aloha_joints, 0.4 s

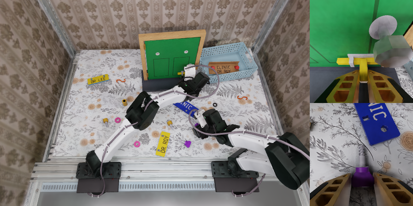R joints 33 66 13 -2 0 0, 209 -170 13, 48 31 -82, 54 -84 0, 33. L joints -53 152 126 -17 -47 -35, 485 -123 63, 88 5 -48, 6 -100 0, 12. Camera -181 22 950, 49 3 -87, 0 -100 -3
[-0.932, 2.651, 2.192, -0.299, -0.820, -0.610, 0.13, 0.581, 1.154, 0.232, -0.027, -0.001, -0.002, 0.36]

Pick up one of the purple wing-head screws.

[-0.924, 2.634, 2.179, -0.321, -0.797, -0.611, 0.00, 0.581, 1.154, 0.232, -0.027, -0.001, -0.002, 0.00]
